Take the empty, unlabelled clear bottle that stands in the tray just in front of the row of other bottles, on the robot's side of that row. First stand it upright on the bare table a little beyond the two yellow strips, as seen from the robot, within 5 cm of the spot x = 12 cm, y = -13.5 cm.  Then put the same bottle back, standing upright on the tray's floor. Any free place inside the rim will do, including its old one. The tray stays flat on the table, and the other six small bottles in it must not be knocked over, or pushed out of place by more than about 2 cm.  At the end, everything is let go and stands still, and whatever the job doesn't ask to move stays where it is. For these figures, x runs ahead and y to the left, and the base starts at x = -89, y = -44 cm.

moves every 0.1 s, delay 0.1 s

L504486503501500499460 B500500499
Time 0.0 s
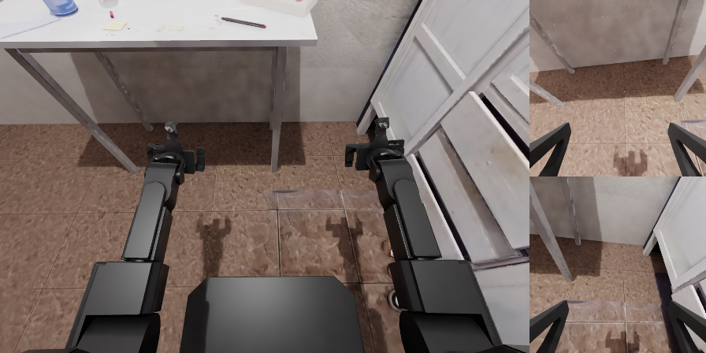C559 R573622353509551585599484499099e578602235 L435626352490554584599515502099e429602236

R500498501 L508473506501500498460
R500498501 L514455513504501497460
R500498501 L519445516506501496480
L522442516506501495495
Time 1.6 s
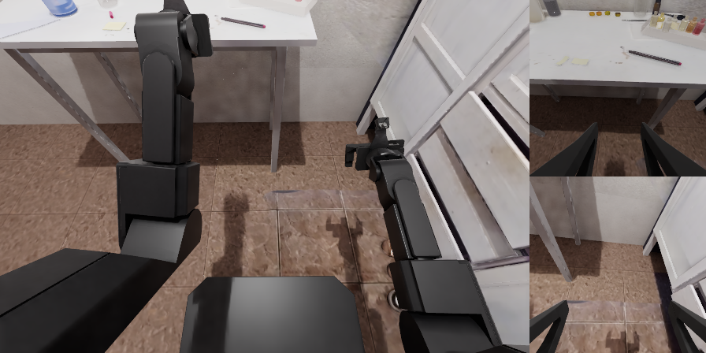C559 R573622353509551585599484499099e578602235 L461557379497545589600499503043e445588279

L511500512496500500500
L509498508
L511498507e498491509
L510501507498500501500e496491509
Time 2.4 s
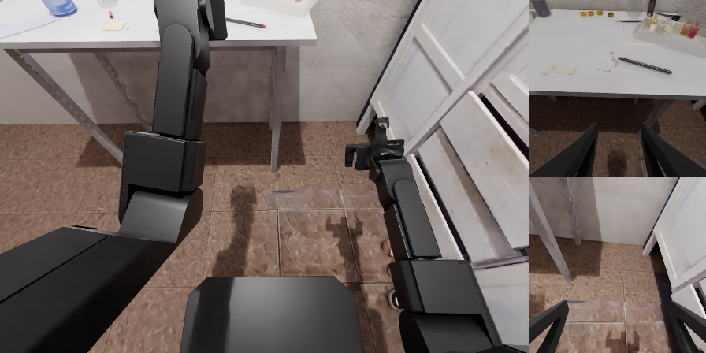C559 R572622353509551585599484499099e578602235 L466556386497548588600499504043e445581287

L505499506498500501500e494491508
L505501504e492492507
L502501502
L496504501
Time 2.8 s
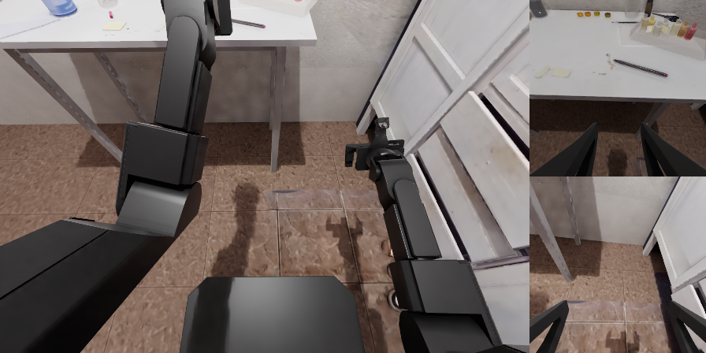C559 R572622353509551585599484499099e578602235 L468554387498549587600499503043e445579289

L497504500
L498503500
L498503500
L498503500
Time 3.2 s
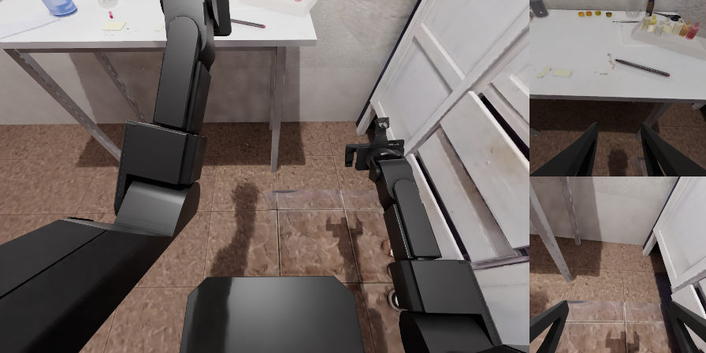C559 R572622353509551585599484499099e578602235 L467555388497549587600499504043e444579289

L498502500
hold
hold
hold
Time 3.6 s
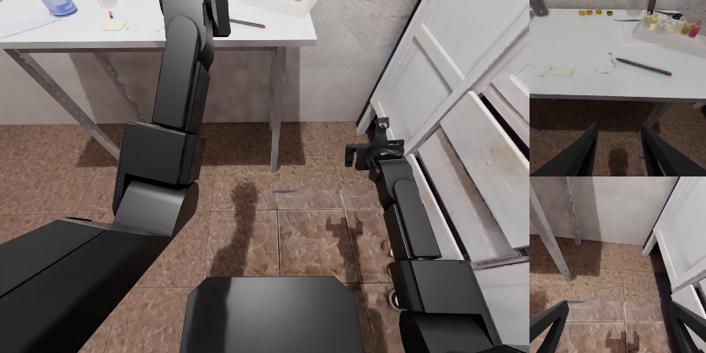C559 R572622353509551585599484499099e578602236 L467555388497550587600500504043e444579290

B505498500
B509497499
B514495500
B518493500
B519492500
B520492500
B519492500
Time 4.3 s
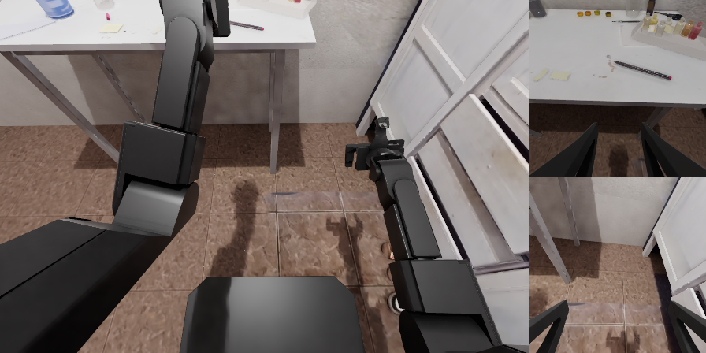C560 R576629356508551585599484500099e582608237 L470562389496550587600500505043e447586290

B519492500
B519492500
B519491500
B519491500
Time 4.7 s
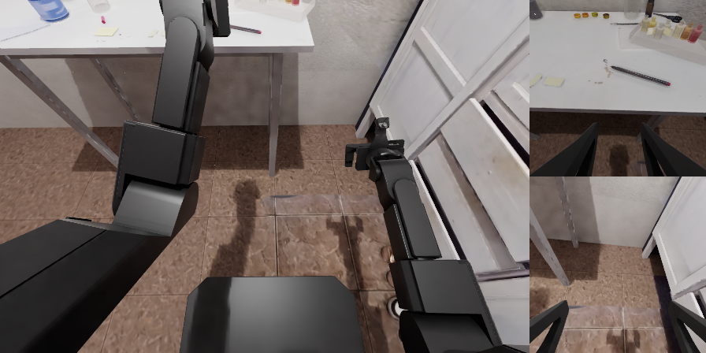C559 R576626355509551585599484499099e582606237 L470559389497550587600500504043e447583290

B519491500
B519492500
B519492500
B519492500
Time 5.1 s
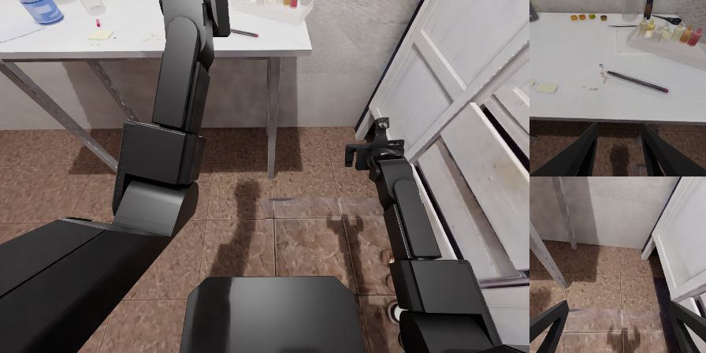C560 R576626352510551585599484498099e581605234 L471559387498550587600500503043e447582289

B519492500
B519492500
B519492500
B519492500
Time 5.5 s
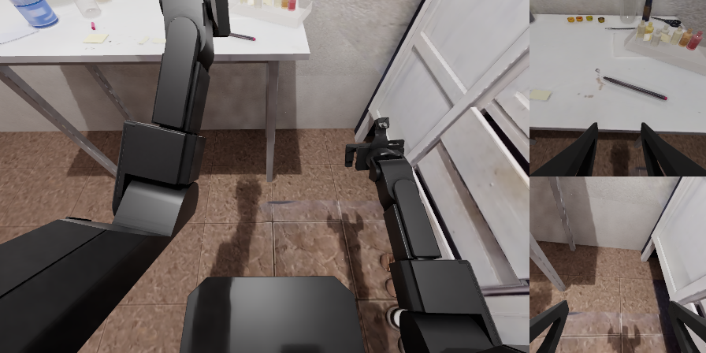C559 R576625355509551585599484499099e582604237 L470558389496550587600500504043e447582290

B519492500
B519492500
B520491500
B520491500
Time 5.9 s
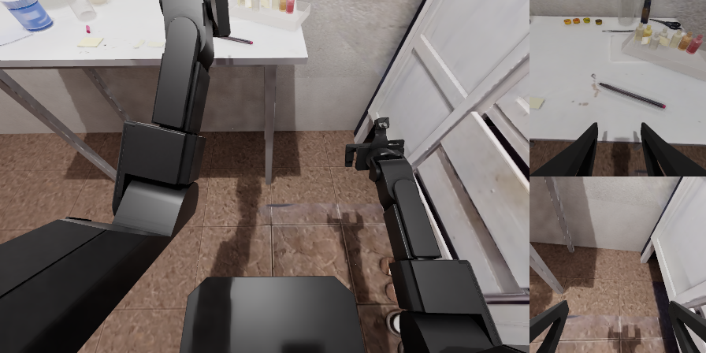C560 R578627353508551585599484500099e584607235 L472560386496550587600500505043e449584287

B520491500
B519492500
B519492500
B519492500
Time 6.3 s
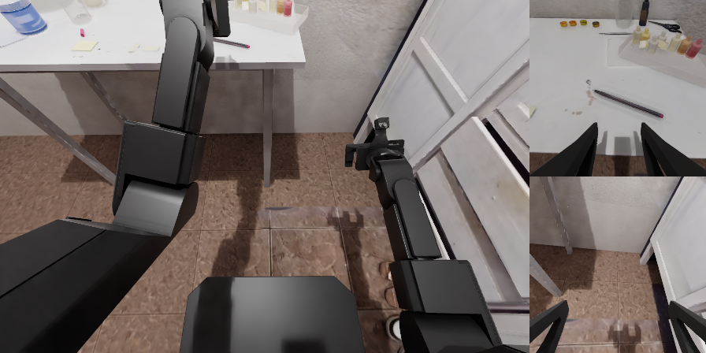C559 R574626354509551585599484499099e580606236 L469559388497550587600500504043e446583289

B519492500
B519492500
B519492500
B519492500
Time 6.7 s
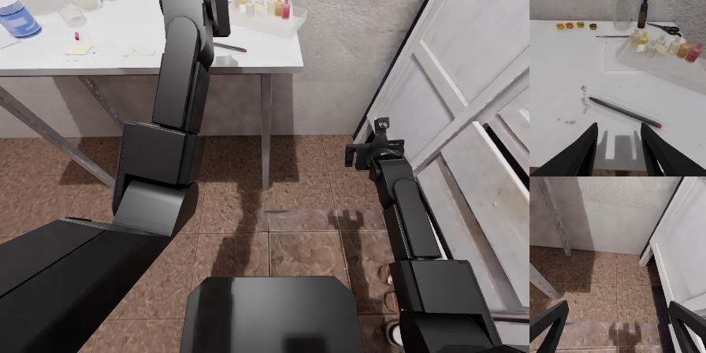C561 R574626350508551585599484500099e581605232 L468559383496550587600500505043e446583284

B519492500
B519491500
B519491500
B519491500
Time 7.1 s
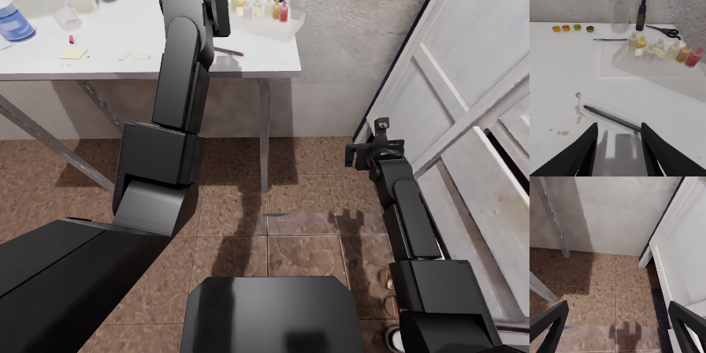C559 R578624353509551585599484499099e584604234 L472557387497550587600500504043e449581288

B519492500
B519492500
B519492500
B519492500
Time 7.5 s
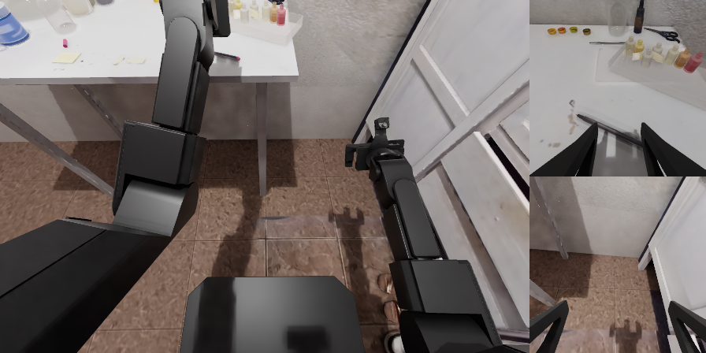C560 R578627354509551585599484499099e583607236 L472560389497550587600500504043e449584290

B519492500
B519492500
B519492500
B519492500
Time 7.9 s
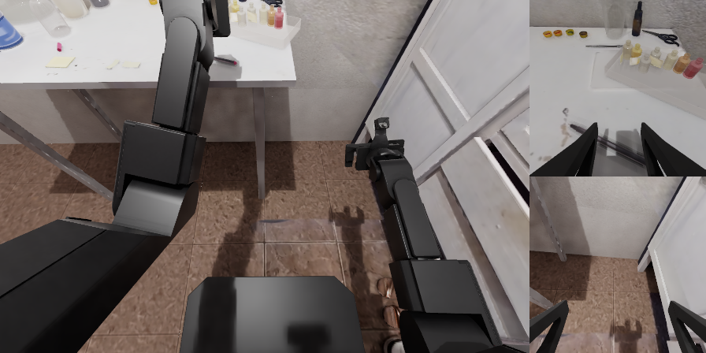C559 R577626353509551585599484499099e582606235 L471559388497550587600500504043e448583289

B519492500
B519492500
B519492500
B519491500
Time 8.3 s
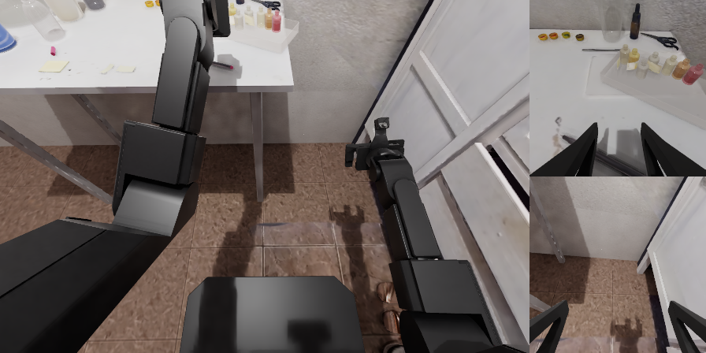C559 R577625353509551585599484499099e583604235 L472558388497550587600500504043e448582289

B519491500
B520491500
B520492500
B520492500
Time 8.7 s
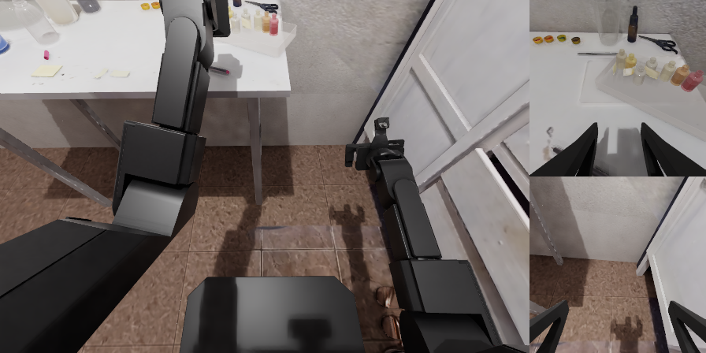C559 R580623356510551585599484498099e584602238 L474556391497550587600500503043e450580293

B519492500
B519492500
B519492500
B519492500
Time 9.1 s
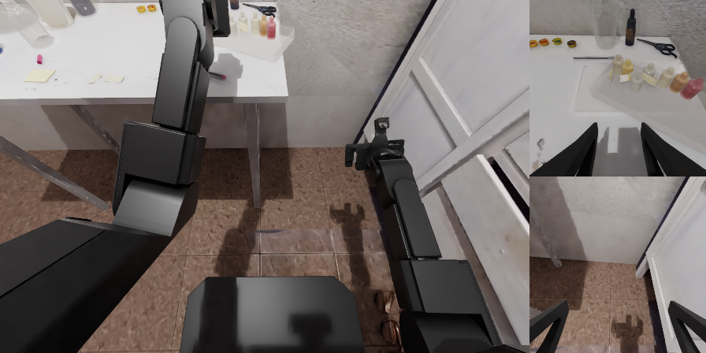C559 R575626354508551585599484500099e582605236 L470558387496550587600500505043e447582288

B519492500
B519492500
B519491500
B519491500
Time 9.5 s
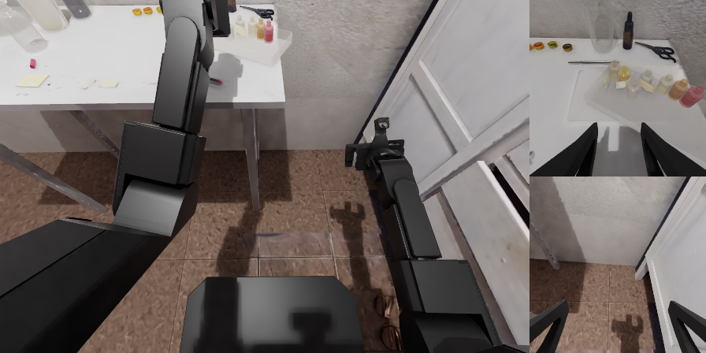C559 R575625355508551586599484500099e582605237 L469558388496550587600500505043e447582289

B519491500
B519492500
B519492500
B519492500
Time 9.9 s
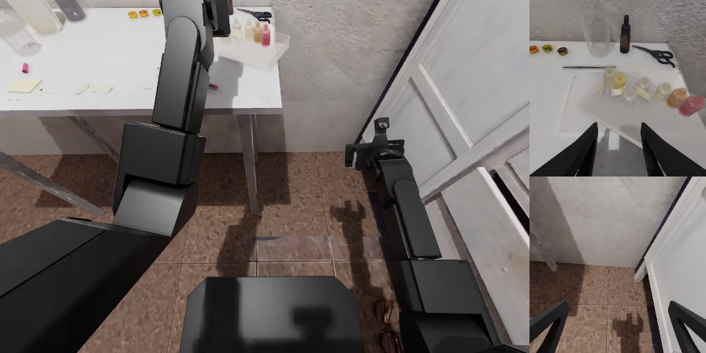C560 R579625356509551585599484499099e584605238 L474558391497550587600500504043e450582293

B519492500
B519492500
B515494500
B510495500
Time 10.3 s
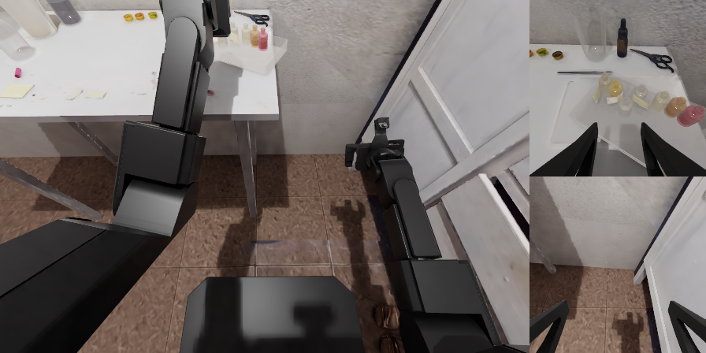C560 R579628355511551585599484497099e583607237 L474561391498550587600500502043e449584293

B506497500
hold
hold
hold
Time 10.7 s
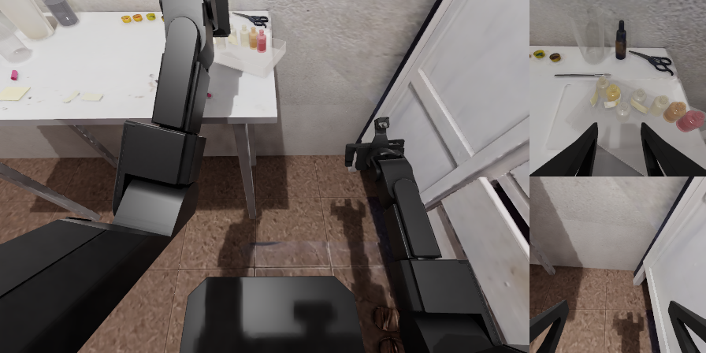C559 R574625354509551586599484499099e580605236 L468558388496550587600500505043e445581289

hold
L501503504495503500500
L502507508492506500500
L496505511492505501500
L492504508494502501500
L492504507495501501500
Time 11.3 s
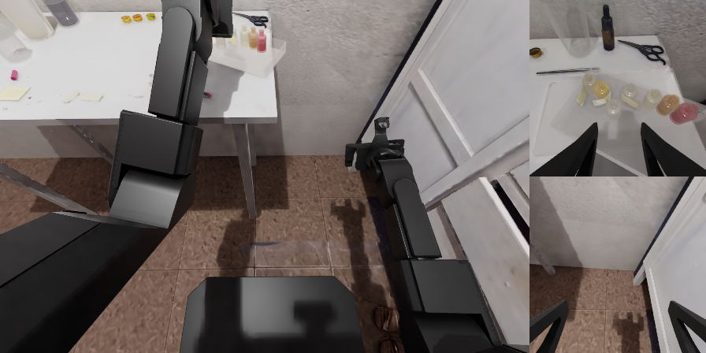C559 R574625354509551586599484499099e580605236 L471561390503558581600500496043e444578292

L495506506494502501500e489490507
L493504508495502500500e488488508
L492503508495502502500
L496504506495502501500
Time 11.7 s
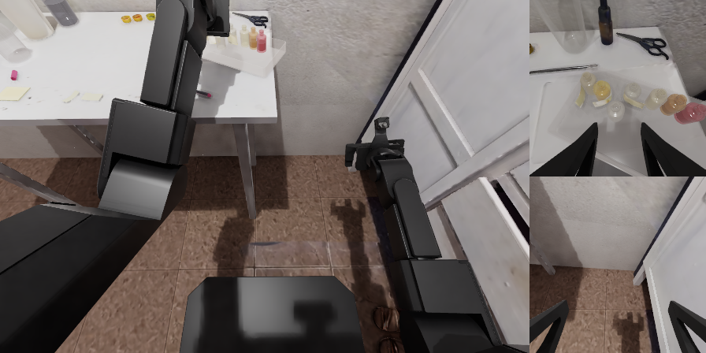C559 R574625354509551586599484500099e580605236 L470563392507565576600499492043e441575294

L497502504497501501500
L496500502
L496499502
L496498502
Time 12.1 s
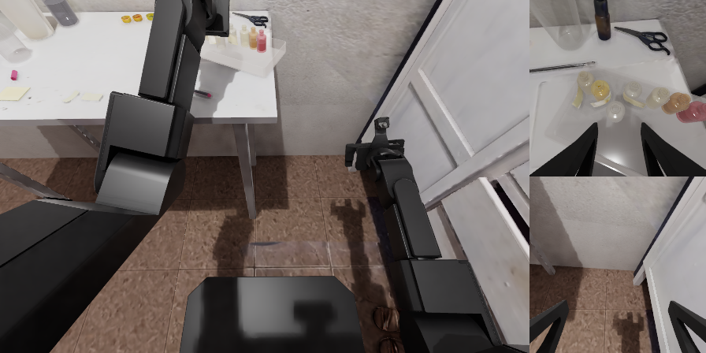C559 R574625354509551586599484500099e580605236 L470564392508567574600499490043e441574295

L496498502
L496498501
L497499501
hold
hold
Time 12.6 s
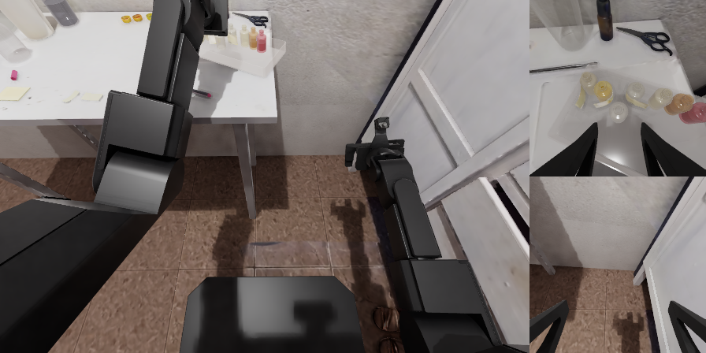C559 R574625354509551586599484500099e580605236 L469564393507567574600500491043e440574295

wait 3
L500507505
L500514509
L500513506
L502512504
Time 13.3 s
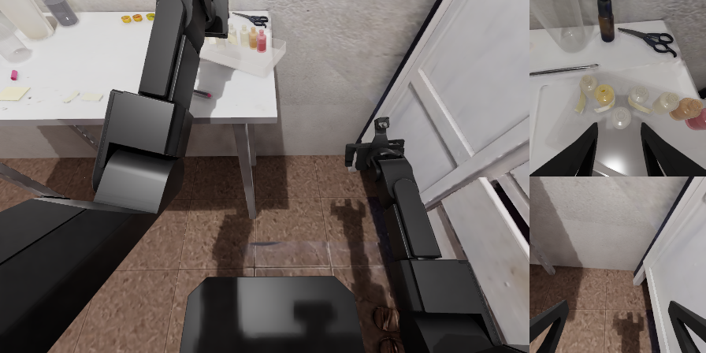C559 R574625354509551586599484500099e580605236 L469567395506567574600500491043e440573295

L504511506
L504513505
L505511504
L506506502
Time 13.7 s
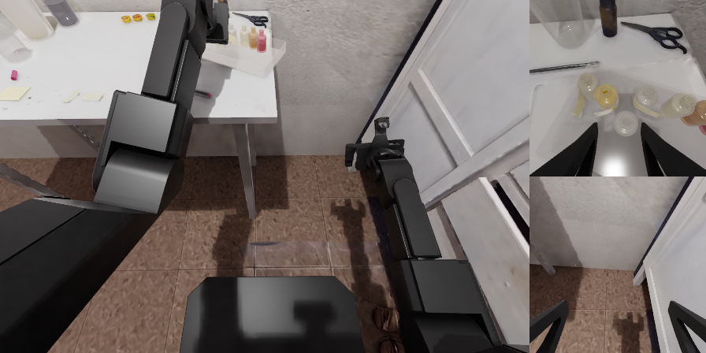C559 R574625354509551586599484500099e580605236 L468571398506566575600501492043e440573295

L506505502
L506505503
L506506503
L507507503
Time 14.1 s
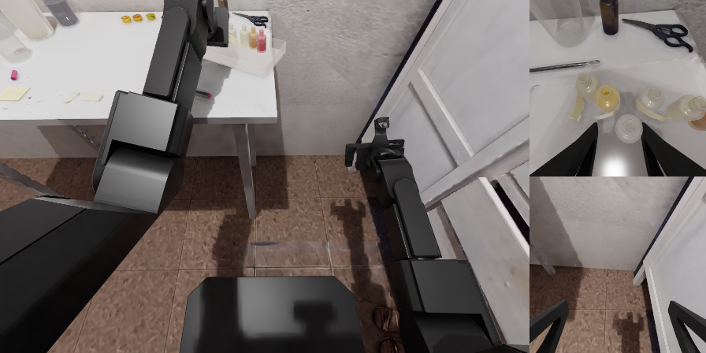C559 R574625354509551586599484500099e580605236 L467573399505567574600501492043e440573295

L507504502
L508502500
L508499500
L508498500
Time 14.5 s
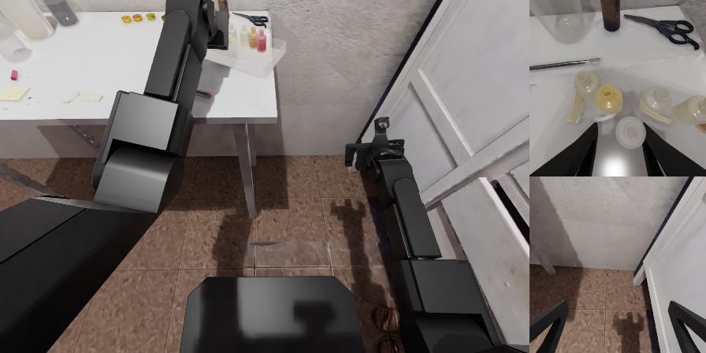C559 R574625354509551586599484500099e580605236 L467575399505567574600501492043e441573295

L508499500
L508499500
L508499499
L507499499
L504499500
hold
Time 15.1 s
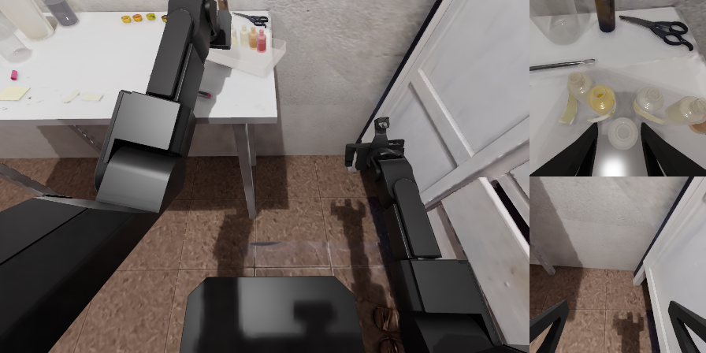C559 R574625354509551586599484500099e580605236 L469575399507567574600500491043e441573296

hold
hold
L501499500501500499466
L501499500501500499466
L500500499500500500481
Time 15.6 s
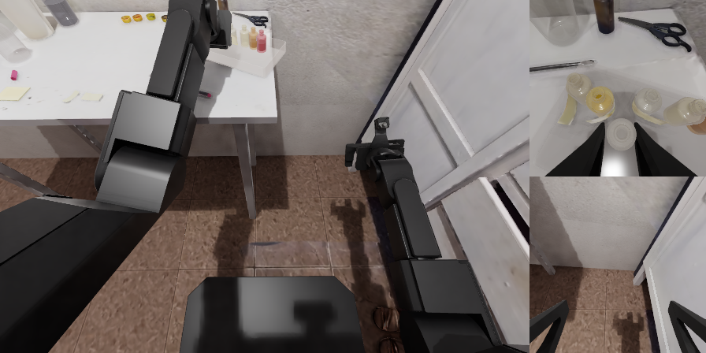C559 R574625354509551586599484500099e580605236 L469574400507566575600500491024e441573296

L500500499500500500486
L500500499500500500486
L499500499500500500486
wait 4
L499491497
L499482494
L491470492
